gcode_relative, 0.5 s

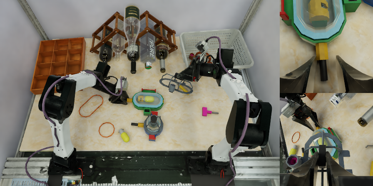R 364 -184 192, 36 90 -25, 71 -44 -55, 12. L 325 70 25, -17 -84 -51, -99 16 6, 34. Camera -153 -37 957, 48 4 -87, 0 -100 -4

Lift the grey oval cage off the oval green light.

T1 G91 G1 X-6.0 Y-70.9 Z-0.3 A-4.7 B-7.2 C-10.5 S0.0
T2 G91 G1 X0.4 Y-24.1 Z40.8 A10.2 B-1.8 C0.3 S58.7
